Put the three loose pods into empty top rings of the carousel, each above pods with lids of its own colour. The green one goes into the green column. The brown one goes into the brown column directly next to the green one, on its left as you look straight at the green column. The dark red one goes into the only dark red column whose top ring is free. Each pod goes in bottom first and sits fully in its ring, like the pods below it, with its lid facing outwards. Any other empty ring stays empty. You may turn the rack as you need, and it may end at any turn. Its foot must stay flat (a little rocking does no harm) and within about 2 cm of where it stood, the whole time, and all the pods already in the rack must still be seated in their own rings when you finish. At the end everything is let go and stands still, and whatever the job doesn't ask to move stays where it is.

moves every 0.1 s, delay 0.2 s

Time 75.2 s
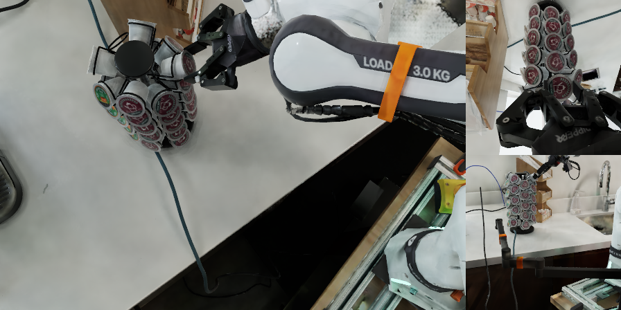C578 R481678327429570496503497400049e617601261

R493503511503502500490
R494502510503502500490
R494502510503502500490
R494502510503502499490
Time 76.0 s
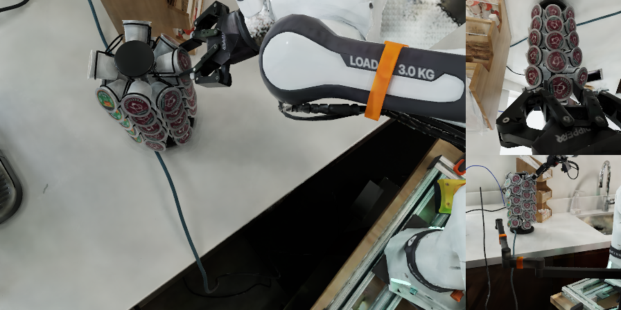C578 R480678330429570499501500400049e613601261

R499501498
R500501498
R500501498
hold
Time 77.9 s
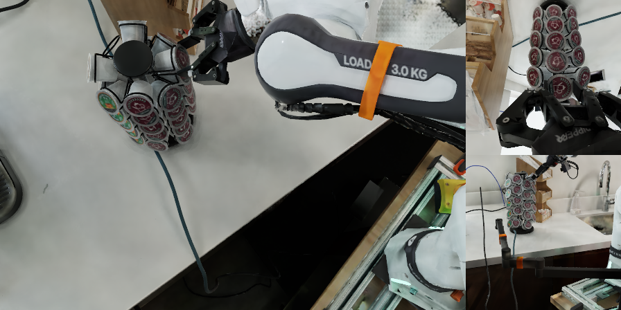C578 R479679330429571499501500400056e612601261

R502498502
R502497502
R502496502
R502496502
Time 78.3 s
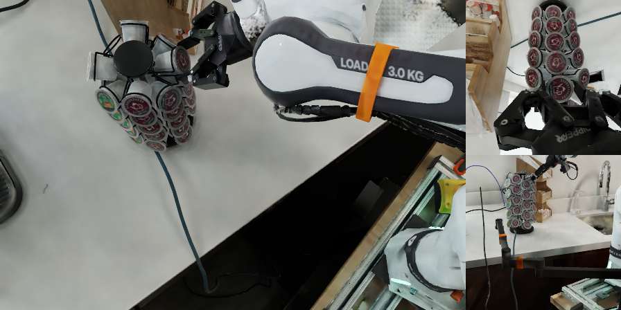C578 R479680329430571499501500400057e612601261

R501496501
R501496501
R501496500
R510490500
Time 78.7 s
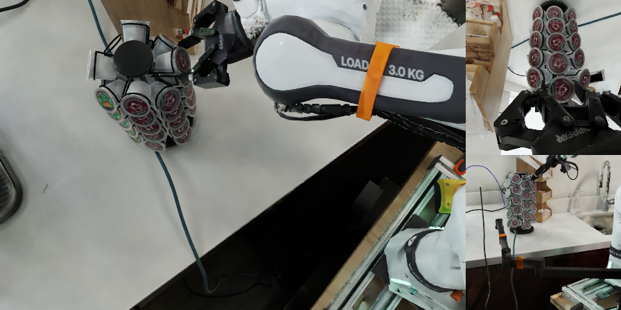C578 R479679330429571499501500400057e612601261

R519485500
R531476499
R540469497
R545464494500500499531
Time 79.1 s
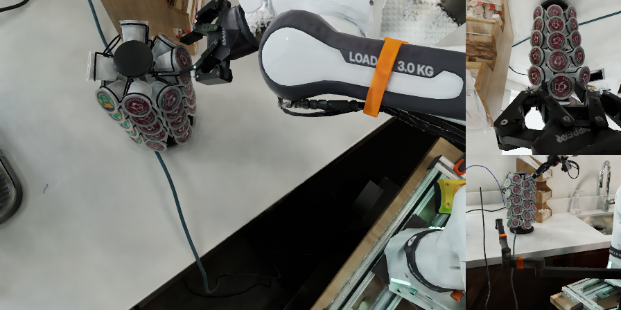C578 R483675332429570499501500400057e618601259

R546461492500500500531
R534473491500500499528
R522487491500500499519
R511500491500501497511
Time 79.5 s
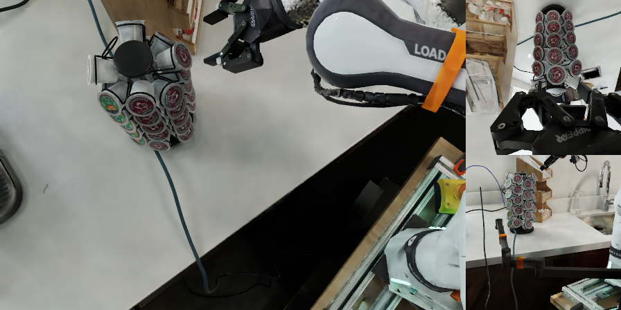C578 R494662332427568499502500400081e627603256

R504509493500501496500
R502511494500501496500
R502509496500501496500
R502507499501502497500
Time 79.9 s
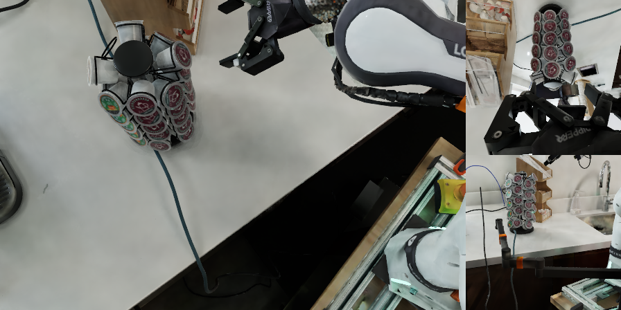C578 R495662330427568498502499400088e631604255

R502504501
R501501502
R500500502
R499499502
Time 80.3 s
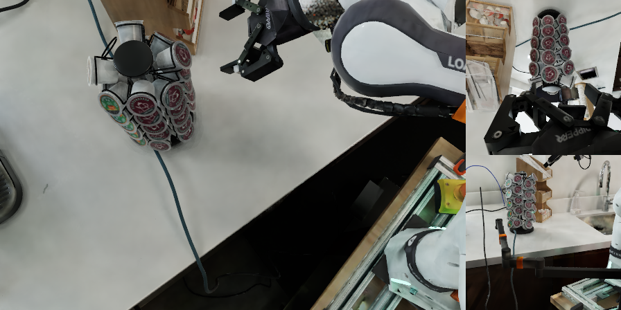C578 R496664329429571499501499400088e631604254

R499499502
hold
hold
hold
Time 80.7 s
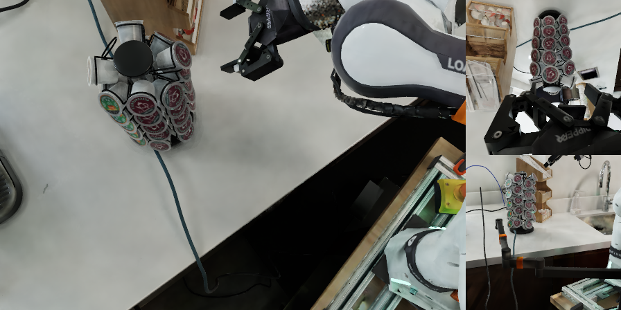C578 R496663330429570499501500400088e631604254

hold
hold
hold
hold
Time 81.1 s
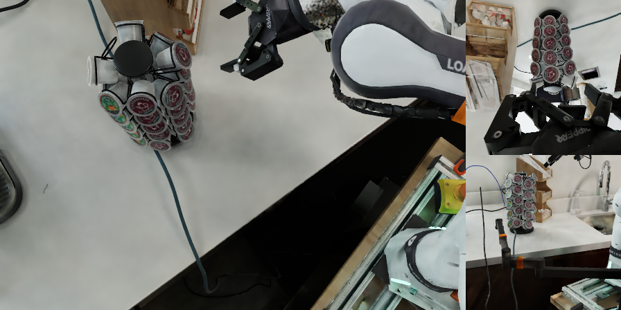C578 R496663330429570500501500400088e631604254

hold
hold
hold
hold
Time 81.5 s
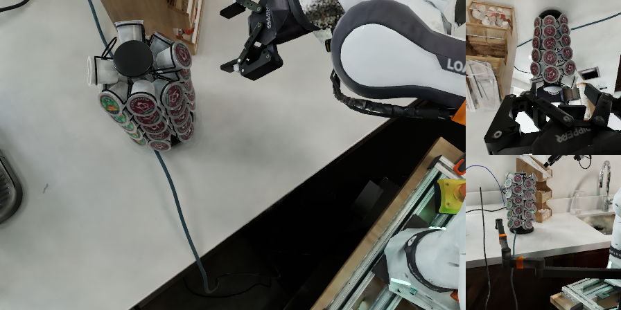C578 R496663330429570500501500400088e631604254

hold
hold
hold
hold
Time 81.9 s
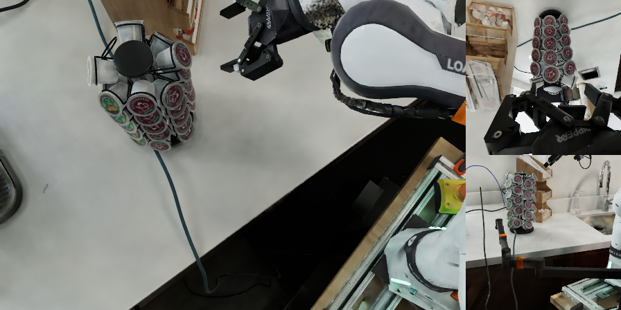C578 R496663330429570500501500400088e631604254

done
